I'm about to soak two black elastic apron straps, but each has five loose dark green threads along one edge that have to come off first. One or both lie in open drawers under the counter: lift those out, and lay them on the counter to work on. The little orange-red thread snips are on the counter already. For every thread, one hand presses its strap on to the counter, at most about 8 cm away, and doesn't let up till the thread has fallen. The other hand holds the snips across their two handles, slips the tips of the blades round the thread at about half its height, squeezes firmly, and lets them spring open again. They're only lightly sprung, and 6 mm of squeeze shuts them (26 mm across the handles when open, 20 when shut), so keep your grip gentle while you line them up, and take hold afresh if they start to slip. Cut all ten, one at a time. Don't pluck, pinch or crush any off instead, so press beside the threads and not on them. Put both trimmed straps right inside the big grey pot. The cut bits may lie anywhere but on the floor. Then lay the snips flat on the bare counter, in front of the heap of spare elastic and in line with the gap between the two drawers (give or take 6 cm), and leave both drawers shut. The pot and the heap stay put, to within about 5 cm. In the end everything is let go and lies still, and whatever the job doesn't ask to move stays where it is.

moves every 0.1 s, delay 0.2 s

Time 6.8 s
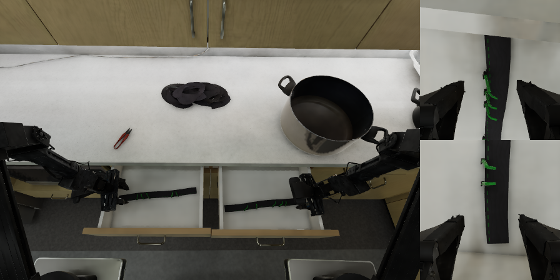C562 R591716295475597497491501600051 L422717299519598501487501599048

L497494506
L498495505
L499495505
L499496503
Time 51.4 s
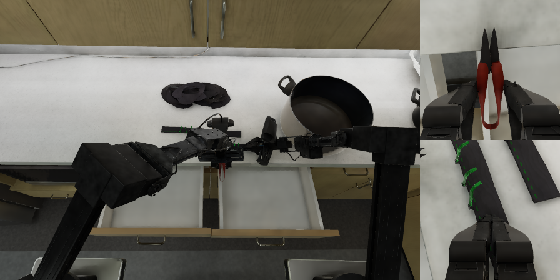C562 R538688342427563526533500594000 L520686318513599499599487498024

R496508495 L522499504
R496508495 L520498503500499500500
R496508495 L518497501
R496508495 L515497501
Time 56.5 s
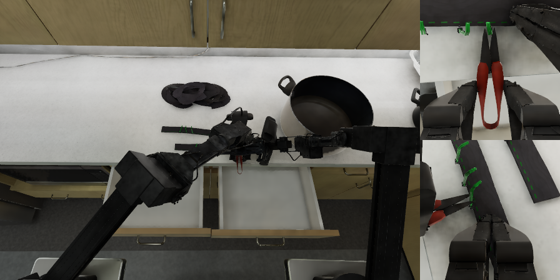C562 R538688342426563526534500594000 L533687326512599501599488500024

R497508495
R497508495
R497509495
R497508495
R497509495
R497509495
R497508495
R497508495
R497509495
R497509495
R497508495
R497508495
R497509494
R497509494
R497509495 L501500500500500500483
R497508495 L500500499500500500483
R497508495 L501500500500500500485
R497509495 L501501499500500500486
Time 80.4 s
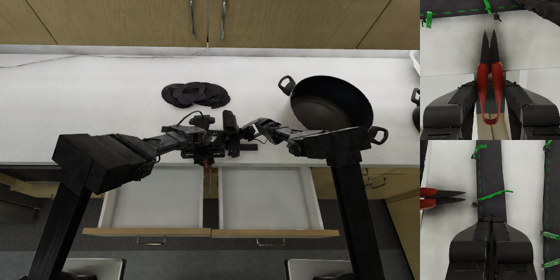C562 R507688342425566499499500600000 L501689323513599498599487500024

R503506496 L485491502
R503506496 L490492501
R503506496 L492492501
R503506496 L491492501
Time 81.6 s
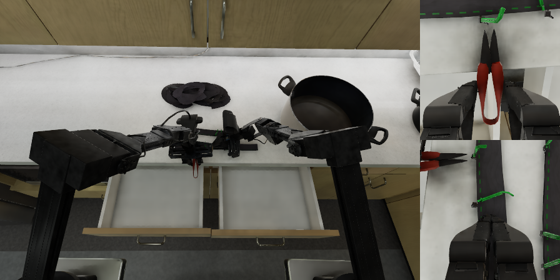C562 R507688342425566499499500600000 L492689323514599499599486501024

R503506496 L498495501
R503506496 L498497501
R503506496
R503506496
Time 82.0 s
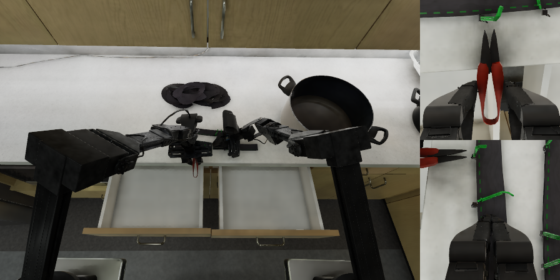C562 R507688342425566499499500600000 L492687323514599499599486501024

R503506496
R503506496
R503506496
R503506496
R503506496 L500501501
R503506496 L500501502500500501500
R503506496 L500501504
R503506496 L501501506
R503506496 L501502508501500501500
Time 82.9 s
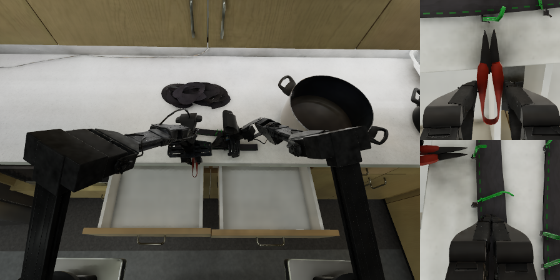C562 R507688342425566499499500600000 L491687323514599499599486500024

R503506496 L500503508501500502500
R503506496 L500505505
R503506496 L499507501
R503506496 L500507499
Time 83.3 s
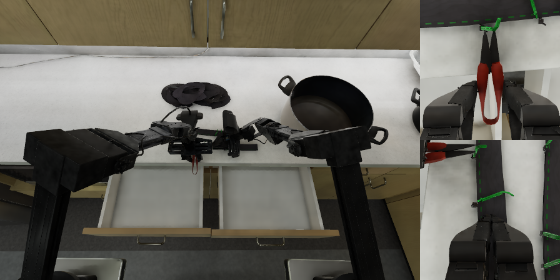C562 R507688342425566499499500600000 L492685326513599501599487499024

R503506496 L500508499
R503506496 L500508499
R503506496 L500506499
R503506496 L500504499
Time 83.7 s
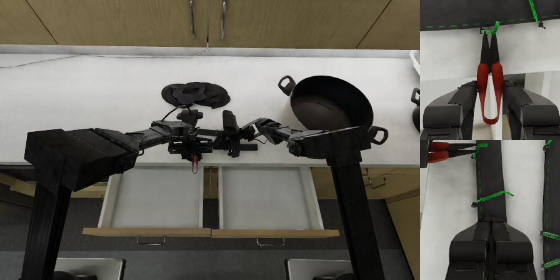C562 R507688342425566499499500600000 L491686326512599501599488499024

R503506496 L500502499
R503506496 L500502499
R503506496
R503506496
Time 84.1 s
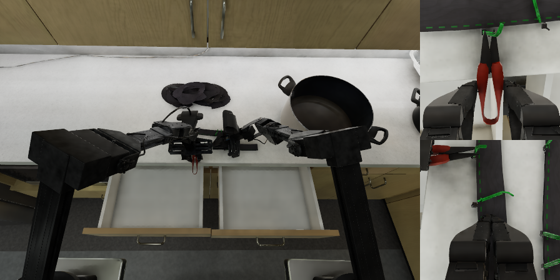C562 R507688342425566499499500600000 L491687326512599500599488500024

R503506496
R503506496
R503506496
R503506496
R503506496
R503506496 L500499500500499500482
R503506496 L501499500500500500482
R503506496 L500499500500500500485
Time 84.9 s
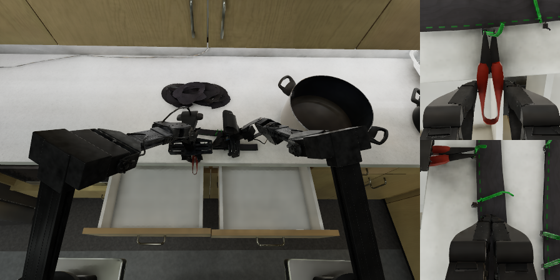C562 R507688342425566499499500600000 L491687326512599500599488500022

R503506496 L500499500500500500486
R503506496 L500499500500500500504
R503506496
R503506496 L500500500500500500491
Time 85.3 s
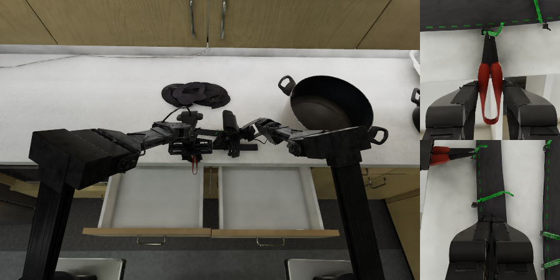C562 R507688342425566499499500600000 L491687326512599500599488500022

R503506496 L500499500500500500489
R503506496 L500499497500500499504
R503506496 L500500494499500499505
R503506496 L500499492
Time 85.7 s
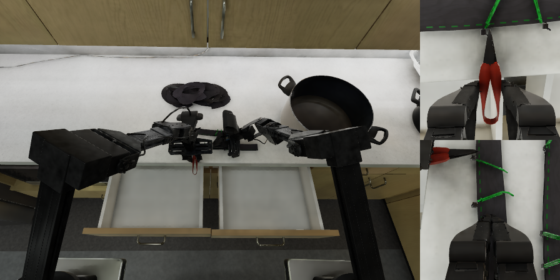C562 R507688342425566499499500600000 L491687326512599500599488500020

R503506496 L500498491499500498500
R503506496 L501496494
R503506496 L501495497
R503506496 L501494500
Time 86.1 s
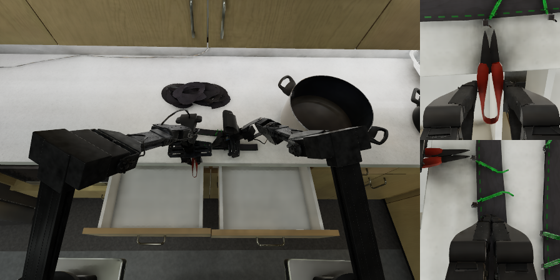C562 R507688342425566499499500600000 L491689323513599498599487501023

R503506496 L501493501
R503506496 L500493501
R503506496 L501493501
R503506496 L500495501
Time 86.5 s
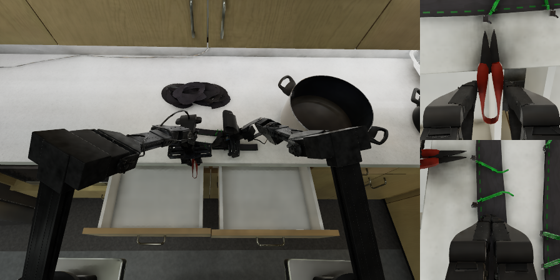C562 R507688342425566499499500600000 L491688323514599498599486501024

R503506496 L501498500
R503506496
R503506496
R503506496
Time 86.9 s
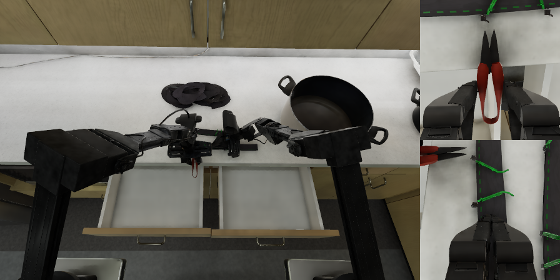C562 R507688342425566499499500600000 L491687323514599499599486501024

R503506496
R503506496
R501501500 L493500499
R498496504 L485500499
R500494501 L472499498
R501491499 L461500498
R501489499 L465500499
R501487500501499499518 L464500500
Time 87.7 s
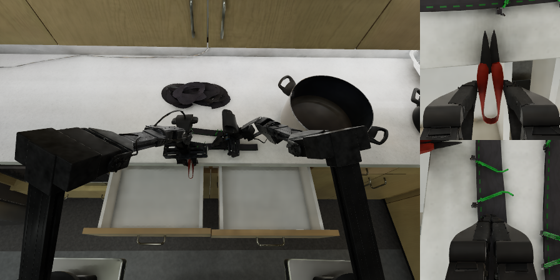C562 R507688342426567498499502600000 L484687322514599499599486499024

R501484502501499498518 L463500501500500501500
R501485505502500497513 L468501501
R501485507503499494521 L470502513500499503500
R501487506503497490520 L474501523499499505500
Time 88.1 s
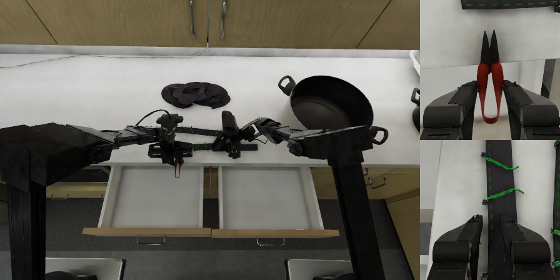C562 R508688340428569496498504600018 L472687323514599499599486500024

R499487506503497491511 L479502524499499505500
R498486509504497493510 L480506525499499505500
R499487509504498495508 L483509525498499506500
R499487511504499496505 L484508525498499506500
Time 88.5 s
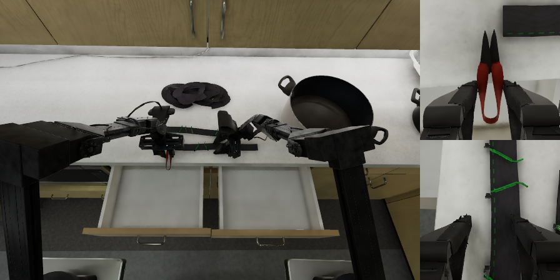C562 R509688339436576493495505600040 L465685331509600501600491499024

R498487511504500498500 L488508517498499504500
R498486512504500499500 L489510514498499503500
R498486512504500500500 L490512512498499503500
R498486512504501501500 L491512511499498503500
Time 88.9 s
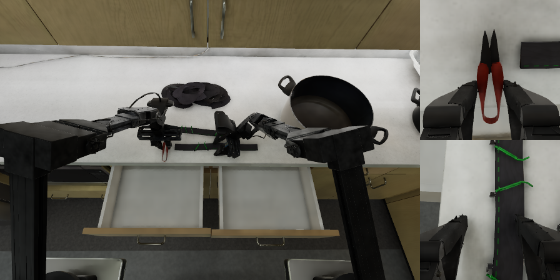C562 R509688338439579492493505600045 L462685338505600500600495499024

R498488510503500501500 L492511509499498503500
R498490507 L493511508499499502500
R499494504 L492510507499499502500
R500497501 L493510504
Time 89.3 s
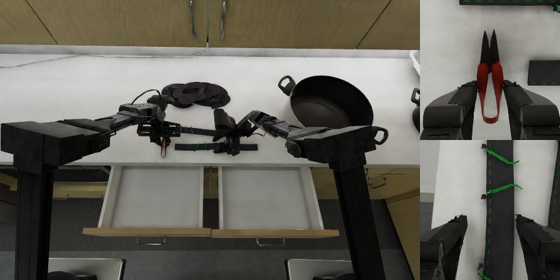C562 R508686341439579495494502600045 L460686343502600500600498499024

L495512502
L496514501
L497514500
L497511500
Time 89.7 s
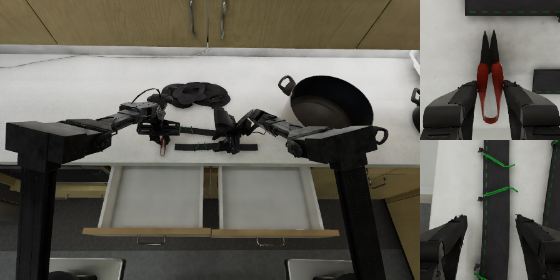C562 R508685341439579495493501600045 L460687344501600500600499499024

L497509500
L497508500
L497508499
L497508499
L497507500
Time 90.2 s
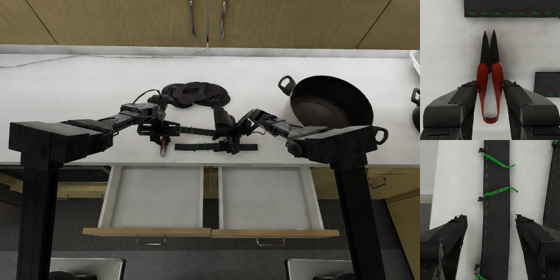C562 R508685341439579495493501600045 L459688344501600500600499499024

L498503501
hold
hold
hold
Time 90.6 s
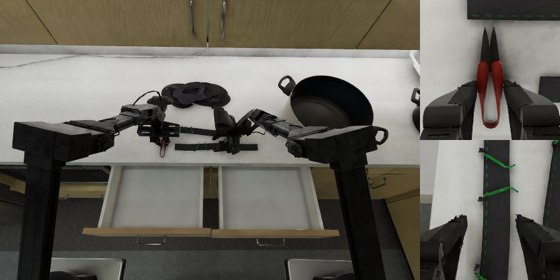C562 R508685341439579495493501600045 L459690344500600500600500500024

R500504501
R500507501
R500510502
R500514502
R501515500
R501515499
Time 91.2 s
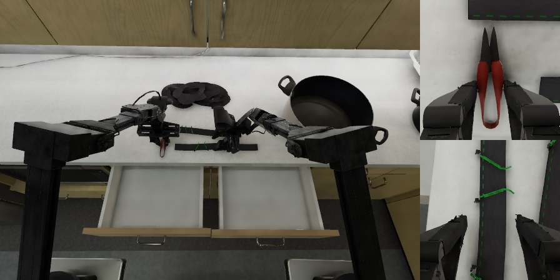C562 R508685342439579495493500600045 L459690344500600500600500500024

R501515498
R502515498
R502514497
R503514496
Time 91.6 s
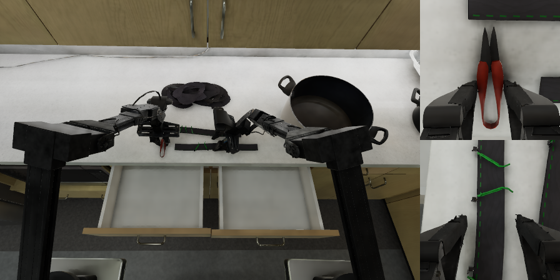C562 R508687343438579495493501600045 L459690344500600500600500500024

R503514495
R503513495
R503512495
R503512494
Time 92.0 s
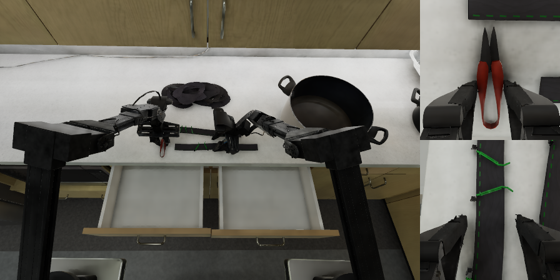C562 R508688343438579496493500600045 L459690344500600500600500500024

R503512494
R503512494
R503512494
R503510495
R502506497
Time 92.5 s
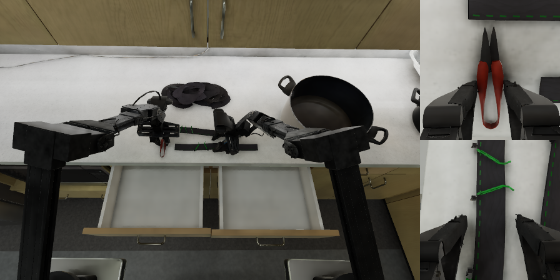C562 R508689342438579496493500600045 L459690344500600500600500500024

R503505497
R502504497
R502504498
R502504498
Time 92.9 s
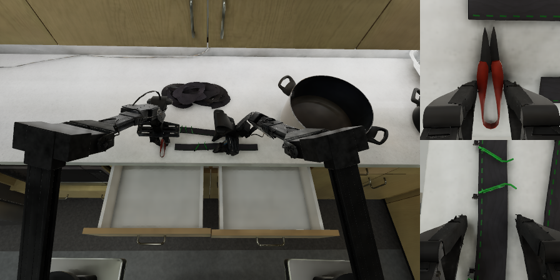C562 R508689342438578495493501600045 L459690344500600500600500500024

R502504498
R502504498
R502504498
R502504498
R502504498
R502504498
R502504498
R502504498
R502502498
R502501498
R502501498499500499470
R501501499499500500470
R501500498499500500482
R500501497499499499489
R500501497499499499489
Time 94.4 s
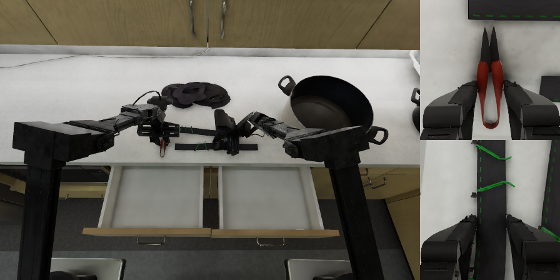C562 R508689343438578496494501600027 L459690344500600500600500500024

R499501497499499499489
R502493498
R504485497
R509463499
R513443503
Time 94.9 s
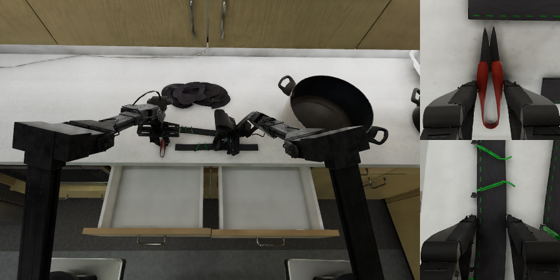C562 R509689341439579494494503600027 L459690344500600500600500500024

R516426510504502500490
R519420512505503499490
R522422510505504497490
R525424509506504495490
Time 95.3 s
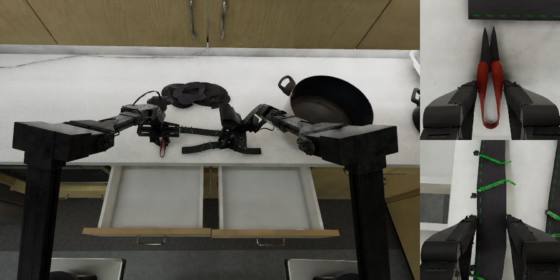C562 R515673339441581492494505600027 L459690344500600499600500500024

R529427508506505493490
R532428508506506491490
R535430508507507489490
R537431507508507487490
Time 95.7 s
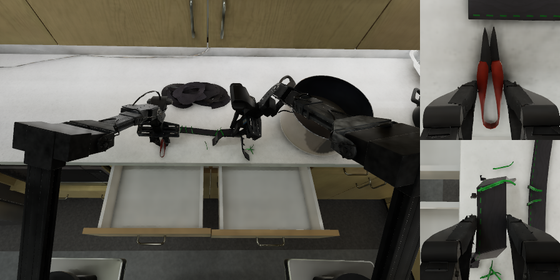C562 R526651340450586497500503600027 L459690344500600499600500500024

R540433507508508486490
R541434507507508486490
R545438509507507487490
R548439513508507488490
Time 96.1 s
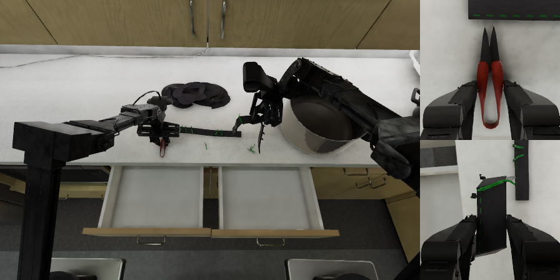C562 R538635340464593504508499600027 L459690344500600499600500500024

R545449515508506491490
R541459516507504494490
R537465516507503495490
R525471513506502497490
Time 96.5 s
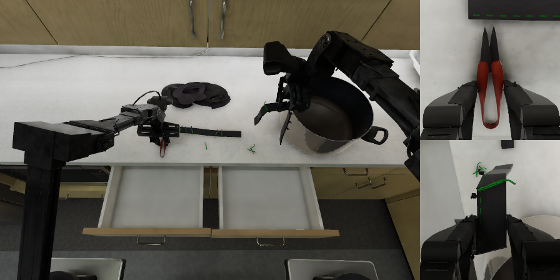C562 R556620342480598508515494599027 L459690344500600499600500500024

R525475514506501499490
R530477516506500499490
R538479518505501499490
R529484515504501500490
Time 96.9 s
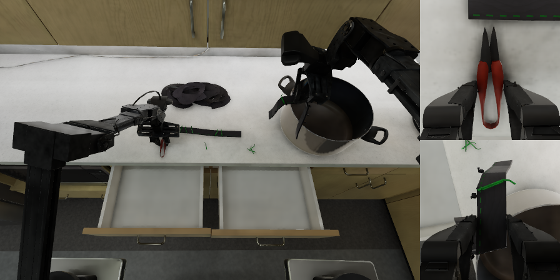C562 R567615345484598511516491598027 L459690344500600499600500500024

R528489516503501501490
R530490518504500501490
R536491519504500501490
R528491516504500501490
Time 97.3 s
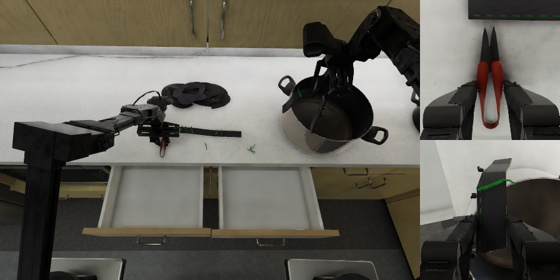C562 R578613349485598512517491598027 L459690344500600499600500500024

R528491516503500501490
R529490517503499501490
R536491519503500501490
R530490515504501501490
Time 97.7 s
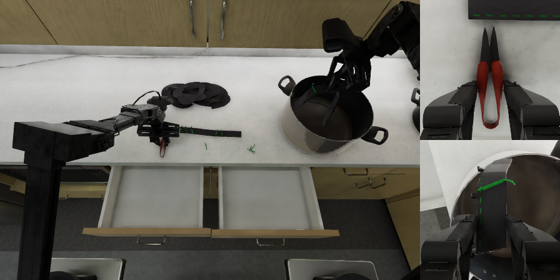C562 R589613353485598511516491598027 L459690344500600499600500500024

R527490514504500501490
R523489515504499500490
R522490514504499500490
R521490513504500501490
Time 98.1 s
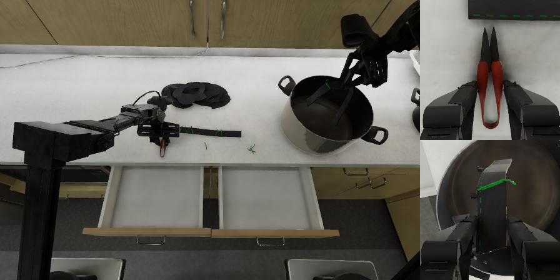C562 R600614356485598511517491598027 L459690344500600499600500500024

R518489511504500501490
R514489510504500500490
R510489509504499500490
R508489508504499500490
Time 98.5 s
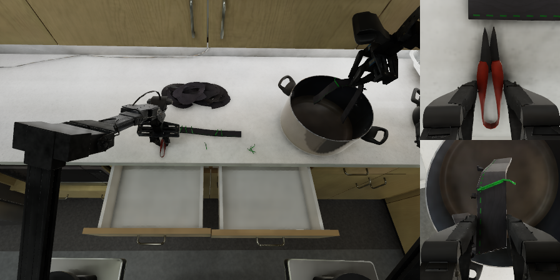C562 R606614358484598511518491598027 L459690344500600499600500500024

R508489508504499500490
R509488508504499500490
R509488508504500500490
R508489506504500501490
